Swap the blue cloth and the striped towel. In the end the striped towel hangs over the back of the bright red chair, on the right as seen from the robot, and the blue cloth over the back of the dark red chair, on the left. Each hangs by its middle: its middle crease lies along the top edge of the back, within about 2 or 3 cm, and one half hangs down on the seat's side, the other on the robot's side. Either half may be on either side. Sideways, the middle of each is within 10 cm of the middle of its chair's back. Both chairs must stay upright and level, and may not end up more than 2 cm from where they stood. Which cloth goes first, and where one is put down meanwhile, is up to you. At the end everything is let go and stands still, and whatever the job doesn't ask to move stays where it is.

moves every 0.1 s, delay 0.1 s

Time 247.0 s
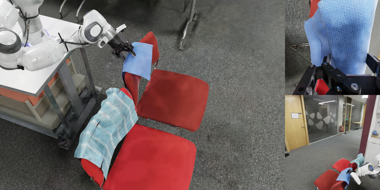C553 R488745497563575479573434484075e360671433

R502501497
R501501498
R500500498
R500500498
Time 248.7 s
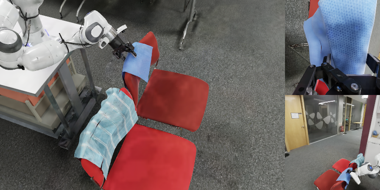C553 R489745496563575479573434484075e361670433

R504499499500501500491
R503499499500501500486
R501503499500501501492
R501503499500501501492
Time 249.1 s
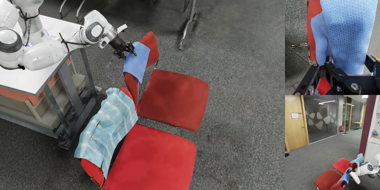C553 R490744496564574479573433485066e361670433

R501503499500501501493
R501503499
R501503499
R501503499
R501503499
R501503499
R501503499
R501503499
R501503499
R501503499
R501503499
R501503499
R501503499
R501503499
R501501499501501505490
R502500500502502509490
R503498500502502513490e524480499
R502498500502501515490e528476499
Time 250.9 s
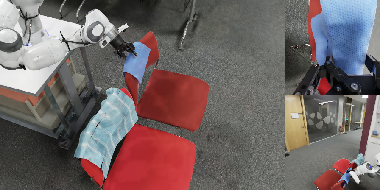C553 R490744496560577480575437481066e363669433

R501498500501500516490
R501497499501500515490
R501497499500500515490
R501496499500500515490e528474504
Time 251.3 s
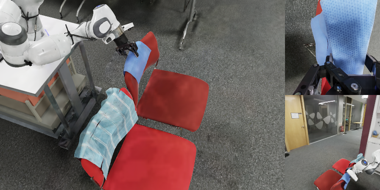C553 R491743497547586482583450476066e371663434

R502497498500499515490e529471505
R502496497500499515490
R501497496499499515490
R501497496500500515490e528473509
